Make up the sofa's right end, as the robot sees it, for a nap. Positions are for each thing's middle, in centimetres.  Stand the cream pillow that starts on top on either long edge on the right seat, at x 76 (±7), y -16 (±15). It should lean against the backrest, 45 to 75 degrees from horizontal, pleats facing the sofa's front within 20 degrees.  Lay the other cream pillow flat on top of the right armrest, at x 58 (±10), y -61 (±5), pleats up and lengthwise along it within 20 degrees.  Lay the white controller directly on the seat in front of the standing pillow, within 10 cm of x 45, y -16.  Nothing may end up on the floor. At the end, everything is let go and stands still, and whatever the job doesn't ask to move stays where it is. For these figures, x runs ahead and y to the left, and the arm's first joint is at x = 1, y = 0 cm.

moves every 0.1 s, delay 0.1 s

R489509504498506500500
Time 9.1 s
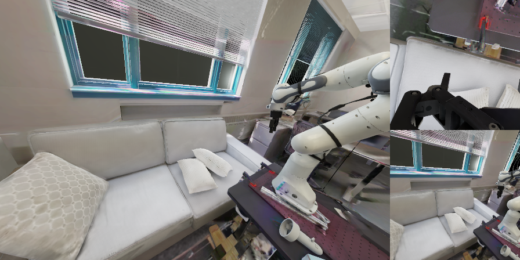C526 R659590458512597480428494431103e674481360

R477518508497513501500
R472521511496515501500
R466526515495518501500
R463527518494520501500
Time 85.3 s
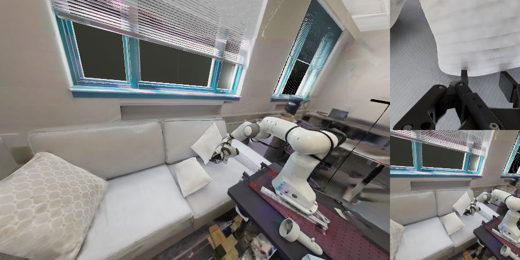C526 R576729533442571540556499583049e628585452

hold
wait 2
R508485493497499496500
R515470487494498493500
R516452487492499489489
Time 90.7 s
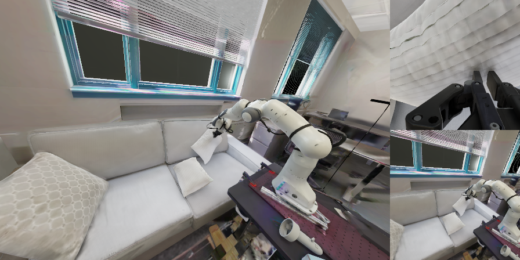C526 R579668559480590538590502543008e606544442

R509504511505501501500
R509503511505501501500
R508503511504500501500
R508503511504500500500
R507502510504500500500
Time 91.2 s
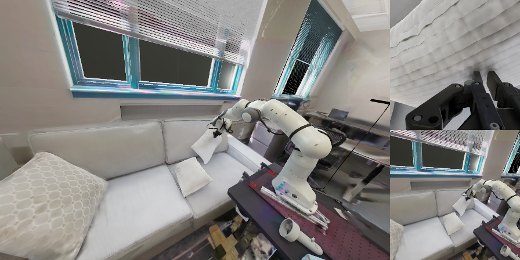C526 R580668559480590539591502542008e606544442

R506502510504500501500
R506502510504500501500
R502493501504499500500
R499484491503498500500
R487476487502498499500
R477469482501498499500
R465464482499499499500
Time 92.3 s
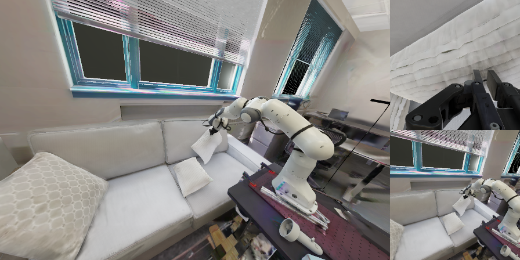C526 R567659556482590539590499544008e599541435

R478486497497500500500
R482489499
R483494502
R485499503
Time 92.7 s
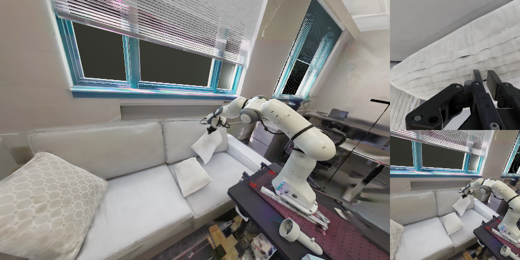C526 R560656554482591537590500544008e597541433

R486502504
R487503505e494516498
R488503505e493517497
R488502505
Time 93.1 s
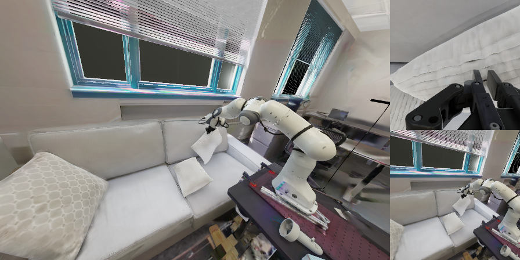C526 R558656554482592536590500544008e597543433

R486501504
R486501504
R490499504
R493498503
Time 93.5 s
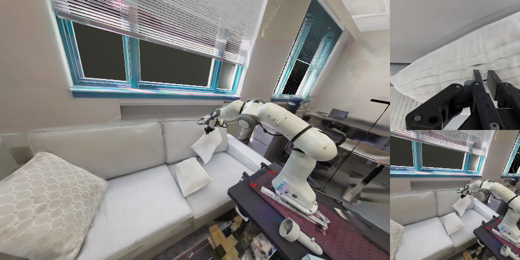C526 R555658555484592536590498544008e595547432

R495497503
R496497502
R496497502
R496497501
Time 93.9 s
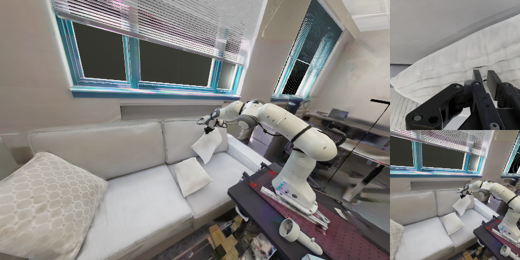C526 R554658556484592537590498544008e595548432

R497497501
R498498501
hold
hold
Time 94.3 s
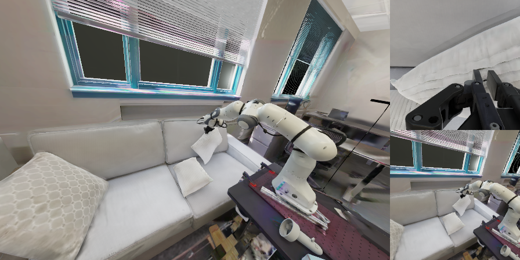C526 R553657556482591537590500543008e595548432

hold
hold
R501502501
R501505502
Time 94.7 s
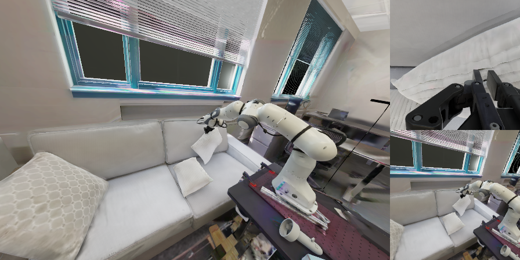C526 R553657556482591536590500544008e595548432

R501507502
R501509503
R500510504
R500510504e499515501
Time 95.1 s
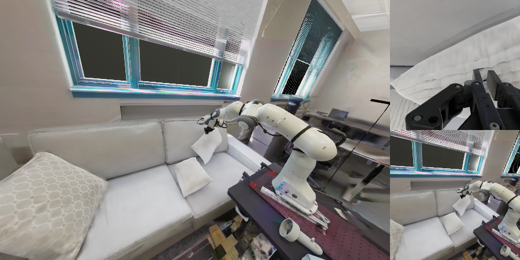C526 R554659556482592536590500544008e595549432

R499510504e499516501
R500510505
R500510504
R500500500500500500500
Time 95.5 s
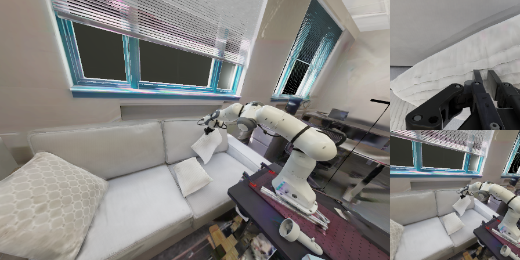C526 R555661557481592536590501544008e595552433

R500500500
R500498500
R500498500
hold
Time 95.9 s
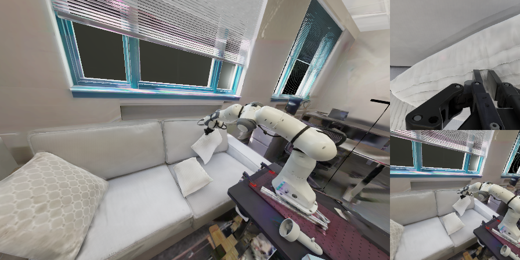C526 R555662557481592536590501544008e595553433

hold
R504501502
R508504505501501499500
R513505508
R518506510501502499500
R520506511
R521506511
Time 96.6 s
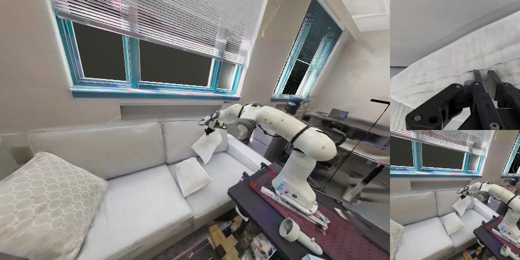C526 R557662558482592536590501543008e596553434

R523506512501502499500e503509504
R522506512e502509503
R523507513502502498500
R524508513503502496500
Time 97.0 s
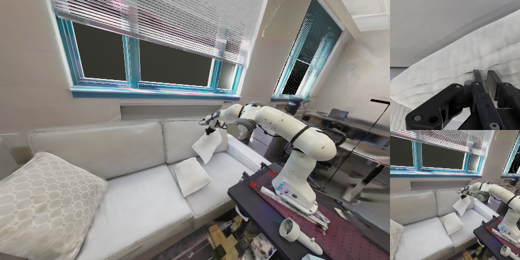C526 R558662559480592535590504543008e596553434

R525510513503502496500
R526511513503502496500
R526511513503502496500
R525511512503502496500
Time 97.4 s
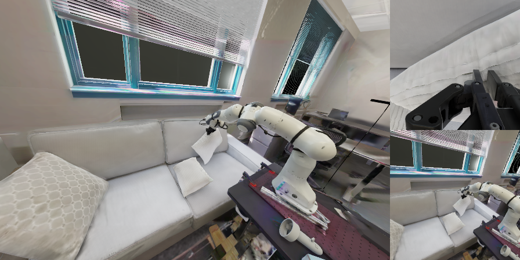C526 R559662560480592535591504542008e596554434

R524510512503502496500
R523510511503501496500
R522510511503501497500
R521510510503501497500
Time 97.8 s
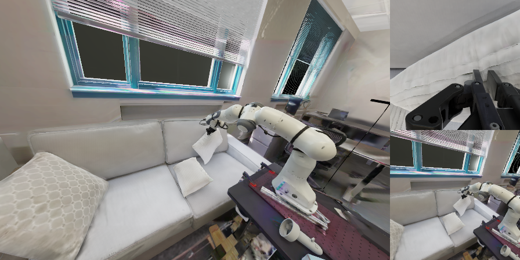C526 R560662560480591535591503542008e596554434

R521510510503502497500
R520510510503502497500
R520510509503502497500
R519510509503502497500
R519510509503501497500
R518510509503501496500
R518509509503501496500
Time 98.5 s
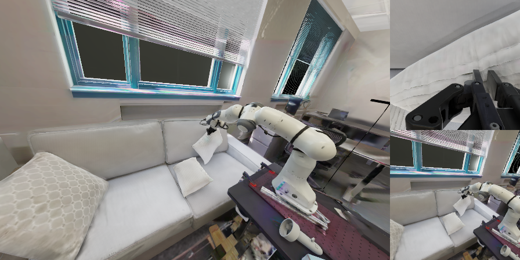C526 R561662561480591535591503542008e597554435

R518509508503501497500
R517509508503501497500
R517509508503501497500
R517509508503502497500
R517509508503502497500
R523511510503502497500
R528512512503503497500
R534514514503503497500
R539516516504504497500
R544517518504505497500
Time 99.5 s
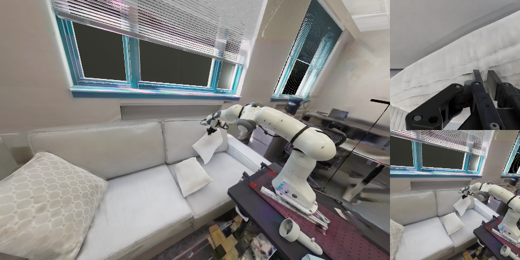C526 R562663562480591536591504541008e597554435

R548519519505505497500
R551520519505505496500
R553521519506505495500
R554522519506506495500
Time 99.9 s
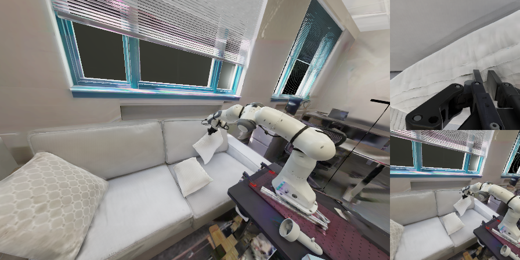C526 R564663563478591536592506540009e598554436

R552521518506505494500
R553522518506505493500
R554522518506505493500
R555523518507505493500
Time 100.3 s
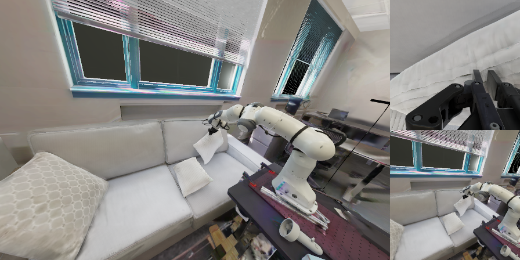C526 R566663564478591536592507538009e599555437

R555524518507505493500
R554524517507505493500
R552523516506505493500
R551523515506504492500
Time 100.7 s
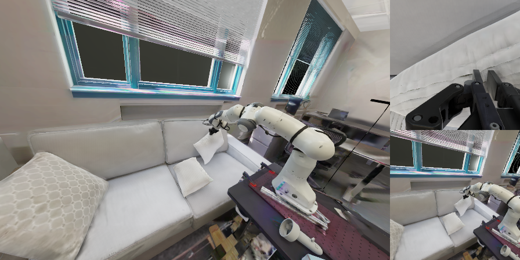C526 R568664565477590537592508537009e599555438

R549522514506504492500
R547522513505504492500
R545522512505504493500
R543521511505504493500
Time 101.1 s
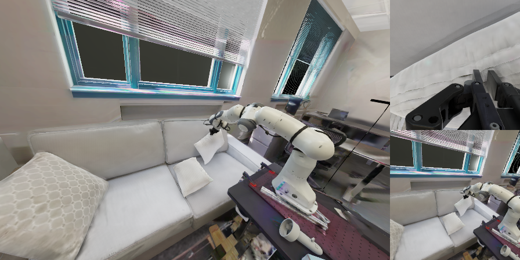C526 R570664566478590538593507537009e600555438

R541521510505503493500
R539520509505503493500
R538520509504503493500
R536520508504503494500
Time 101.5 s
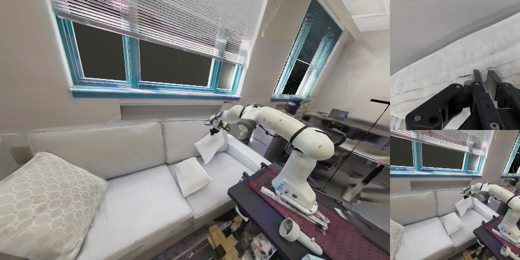C526 R572665567479590539593506537009e600555438

R535519507504503494500
R534519507504503494500
R532519506504503494500
R531519506503503494500
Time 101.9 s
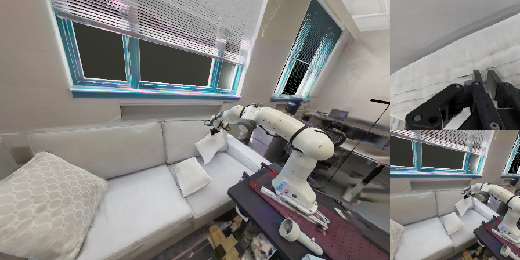C526 R573665567479590539593506536009e600556439

R531518505503503494500
R530518505503503494500
R530518505503503494500
R530518505503503494500
R529518505503503495500
R536520505503504495500
R542522506504504495500
R547525507504505495500
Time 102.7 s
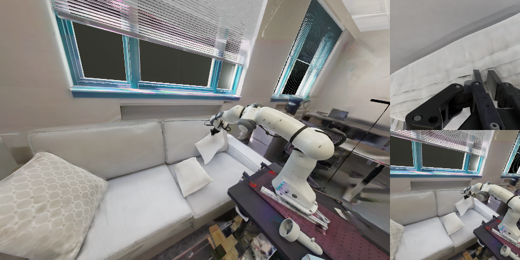C526 R574665567480589540593505536009e601556439

R553527508505505495500
R556529509505506494500
R560531509505506494500
R562532509505506493500
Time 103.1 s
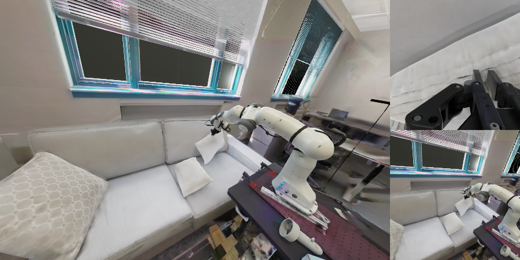C526 R574666568478588541593507535009e601556439

R562532509505506492500
R565533509505506492500
R564533509504506491500
R564533508504505491500
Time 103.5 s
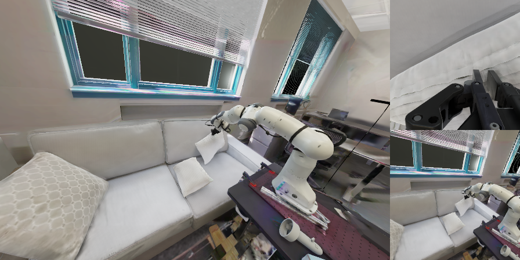C526 R574666568476587542594509534009e601556440

R564533508504505490500
R564533508504505490500
R564533508504505490500
R564533508503505490500
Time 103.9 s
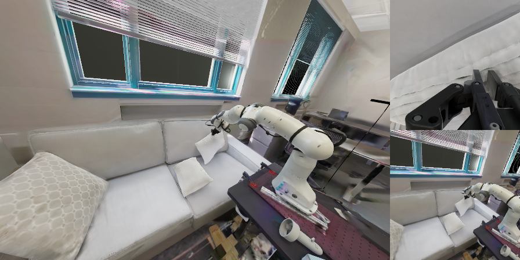C526 R574666568476587543593509534009e602555440

R564533508503505490500
R564533508503505490500
R564533508503505490500
R564533508503505490500
R564533508503505490500
R564533508503505490500
R564533508503505490500
R500500500500500500500
hold
R501500499
R502502499
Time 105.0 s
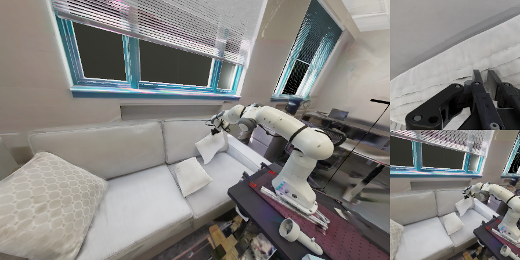C526 R574665569475587543593510534008e601555440

R502502499
R499495487502500496500
R495489476503499492500
R491491462505497491500
R488494449505496491500
R494496454503497493500
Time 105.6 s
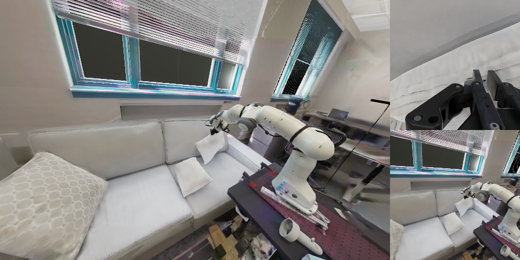C526 R571664565477586545593505537008e599553437

R496501452502497496500
R498504452502496498500
R500503456502496500500
R496506454502495500500
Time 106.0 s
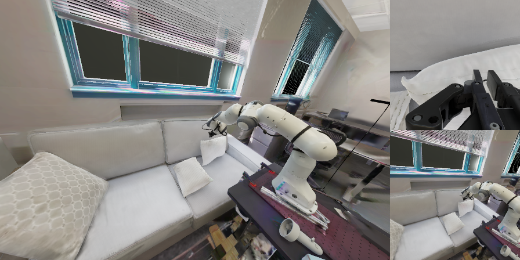C526 R566667554478585547591500542008e594550431

R491507452502494500500
R491506457501495500500
R488510462502496499500e501485497
R488512469502496499500e500493498
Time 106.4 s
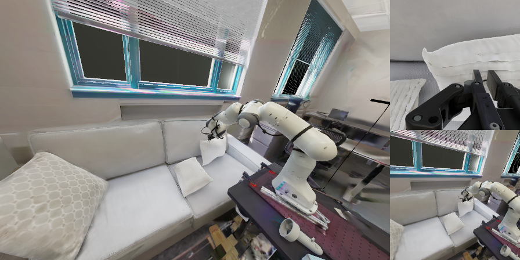C526 R562671544473584547588501547008e593547429

R489514474502497499500
R494509483
R495508491502499499500
R495509495
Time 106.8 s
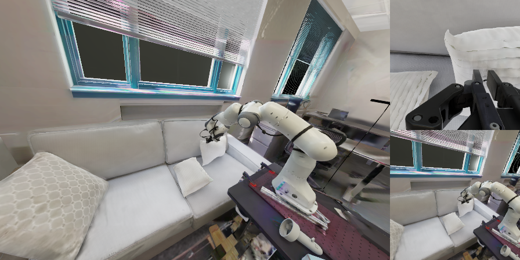C526 R557675537470583547586502551008e592547428

R495511496502500498500
R495513496502500498500
R497513497502500497500
R498512497502501497500
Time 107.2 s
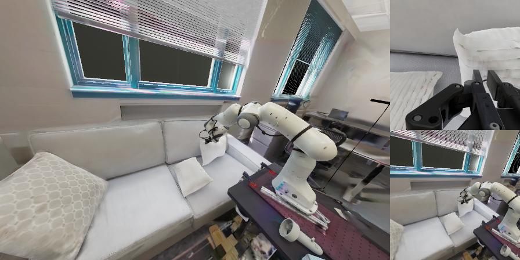C526 R554677536468583546585503553008e592549428

R498511498503501497500
R498511498503501497500
R499509498503501497500
R502507498502501497500
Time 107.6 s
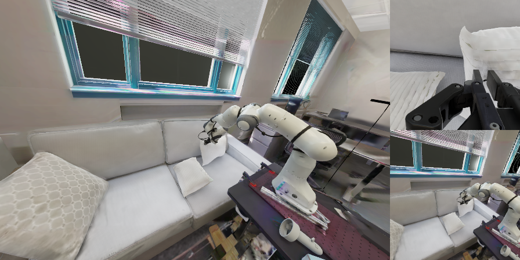C526 R552680535467582546584503554008e592551428

R504505499502502497500
R505503499502502497500
R506502499502502497500
R506502499502502497500
